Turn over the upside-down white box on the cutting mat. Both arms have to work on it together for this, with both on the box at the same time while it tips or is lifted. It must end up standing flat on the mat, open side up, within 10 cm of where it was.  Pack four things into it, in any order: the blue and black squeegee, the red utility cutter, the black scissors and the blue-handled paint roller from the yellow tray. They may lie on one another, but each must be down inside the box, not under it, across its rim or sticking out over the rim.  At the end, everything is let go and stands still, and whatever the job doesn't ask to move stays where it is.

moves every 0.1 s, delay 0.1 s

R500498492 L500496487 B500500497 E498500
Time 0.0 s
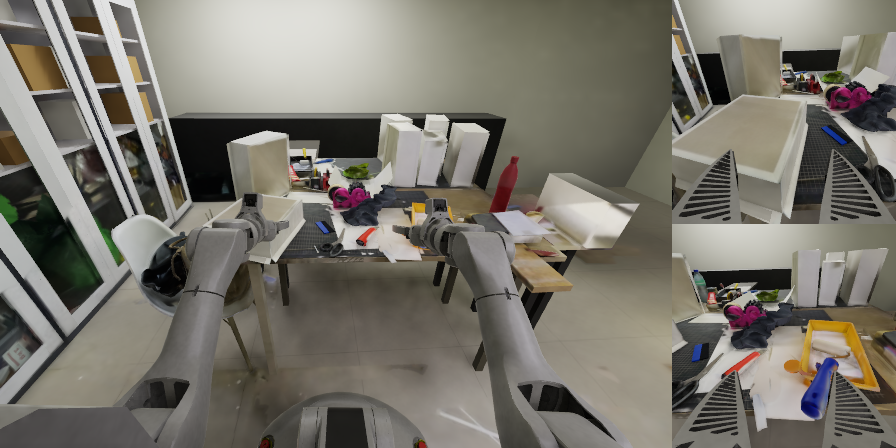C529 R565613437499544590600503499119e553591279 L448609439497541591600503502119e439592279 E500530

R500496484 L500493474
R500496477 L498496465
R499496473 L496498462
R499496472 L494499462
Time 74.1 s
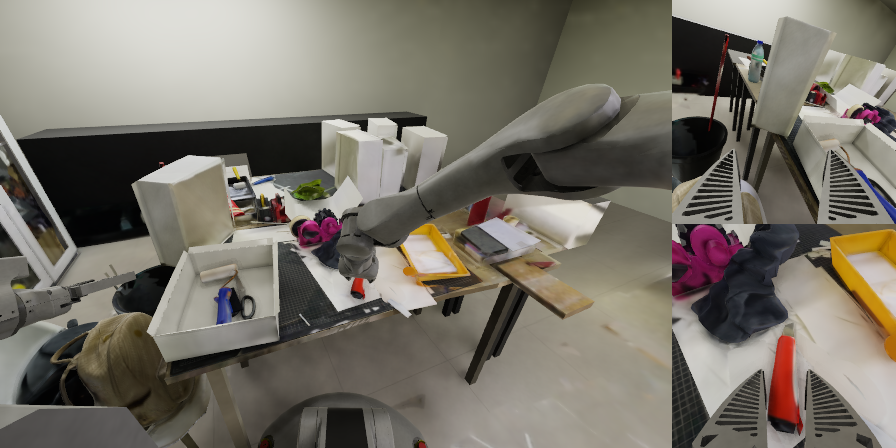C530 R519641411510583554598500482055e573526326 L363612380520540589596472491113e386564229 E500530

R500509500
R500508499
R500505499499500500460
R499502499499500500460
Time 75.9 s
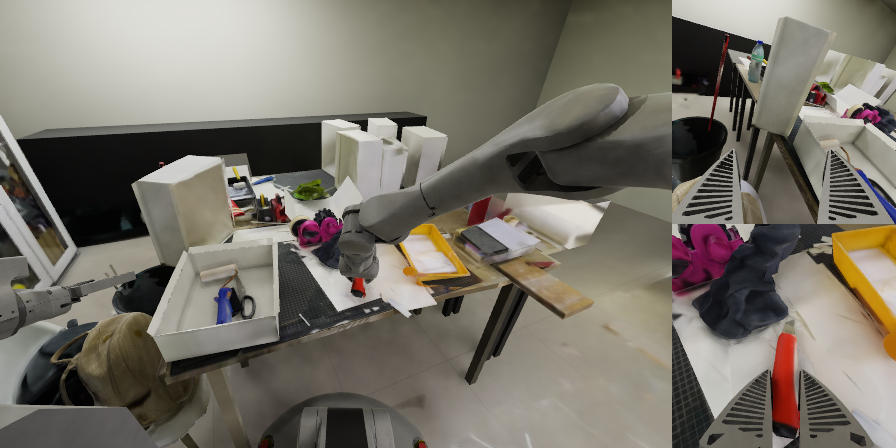C530 R517636410510585552599499483036e574523326 L363612380520540589596472491113e386564229 E500530

R472444498502495500490
R468447496501494500490
R466460496501494500490
R467473495502494500490
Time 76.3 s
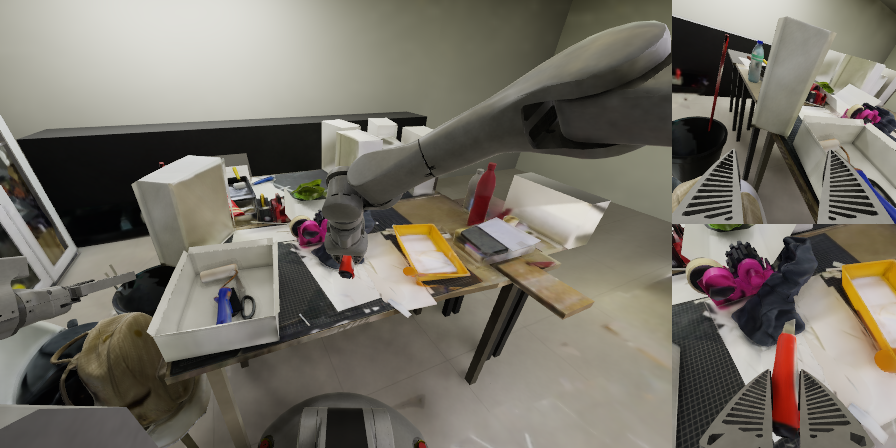C530 R505617407505584553600499491036e572513326 L363612380520540589596472491113e386564229 E500530

R468480494501494501490
R479486497501496501490
R477492498501497500490
R468495495501496500490
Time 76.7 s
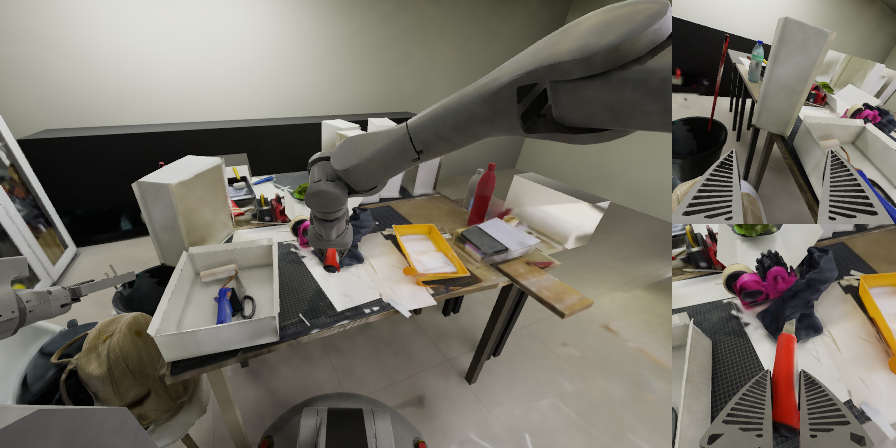C530 R495613405502584554600499497036e567510326 L363612380520540589596472491113e386564229 E500530

R462497492501495500490
R475498495501497500490
R475498495500497501490
R469498494500496501490
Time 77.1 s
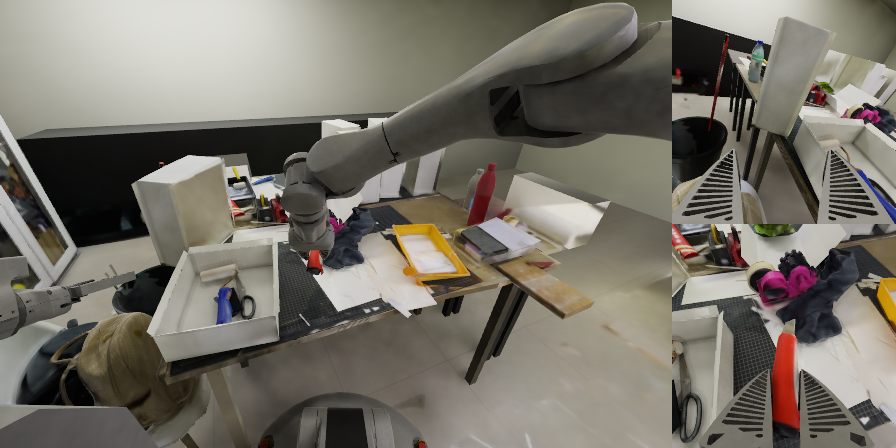C530 R484612402499584554600499503036e560511326 L363612380520540589596472491113e386564229 E500530

R462498492501495501490
R473498494501496500490
R473498494501496500490
R467497494501496501490
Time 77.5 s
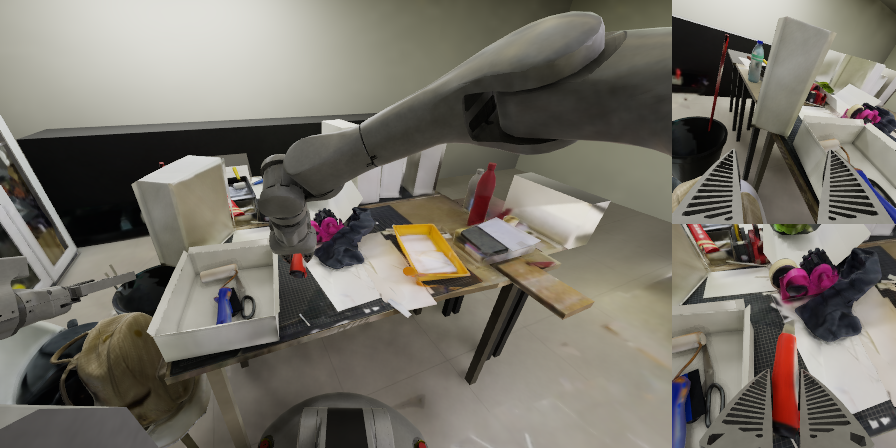C530 R472612398496584554600499509036e553513326 L363612380520540589596472491113e386564229 E500530

R462497492500495501490
R474498495500496500490
R473498494501496500490
R466498493501495501490
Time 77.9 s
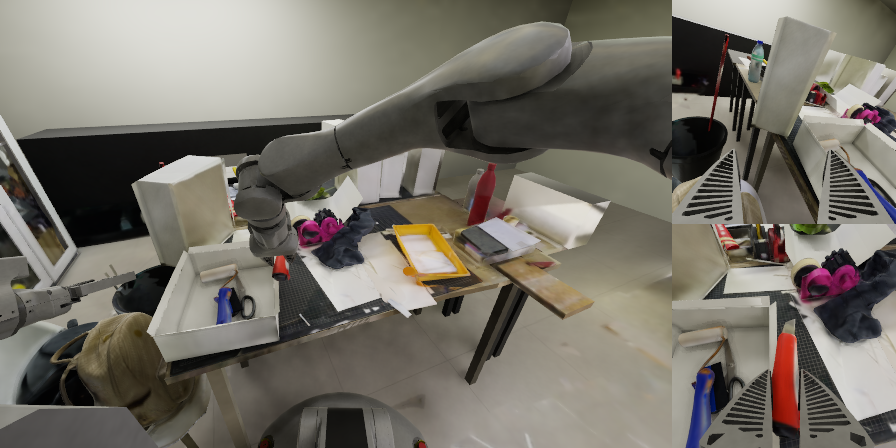C530 R461612395493584554599499515036e545516325 L363612380520540589596472491113e386564229 E500530

R461498491500495501490e477516493
R472498495501496501490e485515495
R476505494500497500490
R470507493500496500490
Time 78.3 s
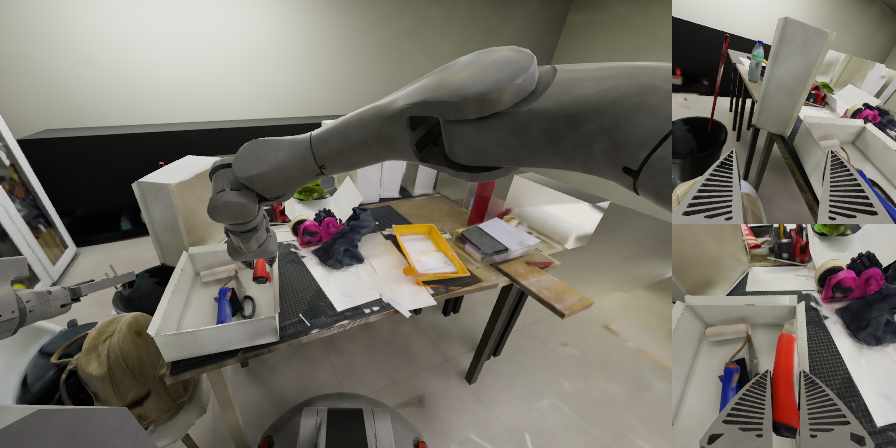C530 R450613393489584553598499521036e538520323 L363612380520540589596472491113e386564229 E500530

R463507490501495501490
R474519494501497501490
R487531498e489530491
R494534500e493532492
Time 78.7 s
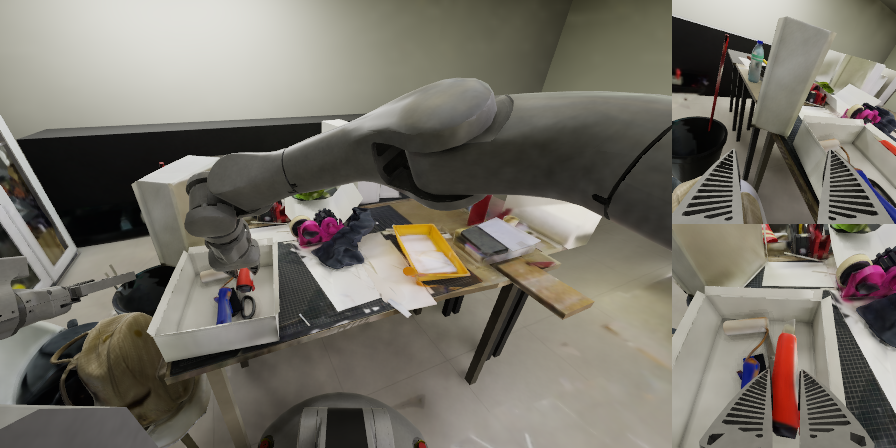C530 R440620391487583553597499526036e530528319 L363612380520540589596472491113e386564229 E500530

R495525497
R496520498
R498519502
R497517503
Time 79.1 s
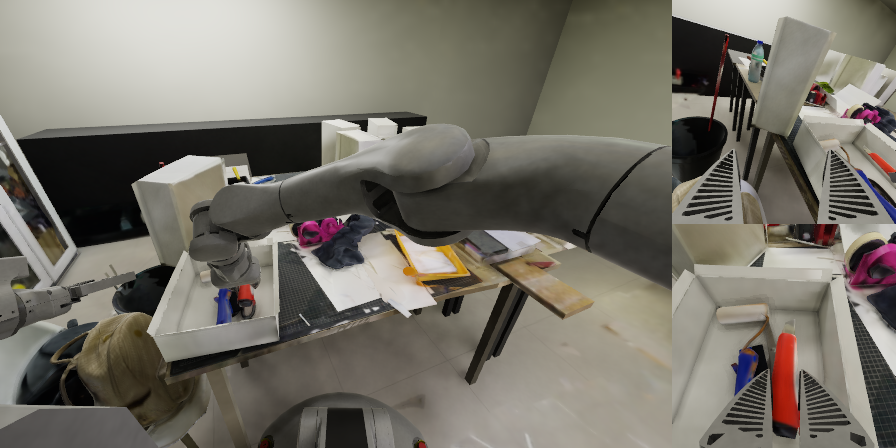C530 R439630389487584552597499525036e527536316 L363612380520540589596472491113e386564229 E500530

R497513503
R498510502
R498507502
R498506502
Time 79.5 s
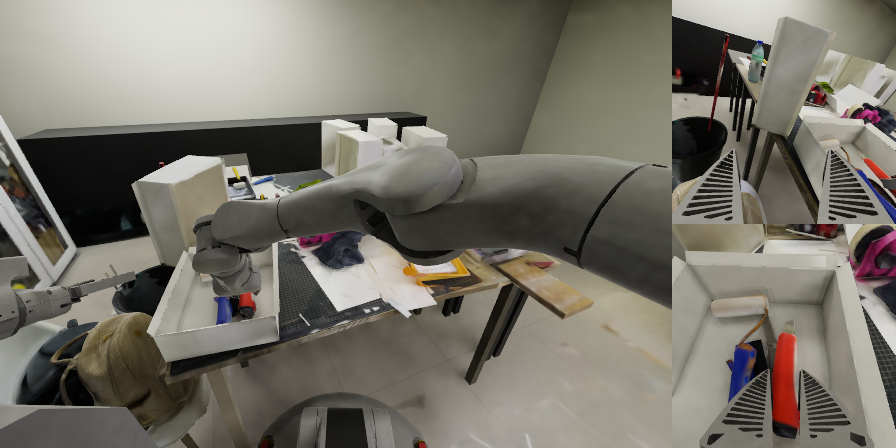C530 R439635390487584553597499525036e526540314 L363612380520540589596472491113e386564229 E500530

R497506501
R498506502
R499505502
R500505501e500503499
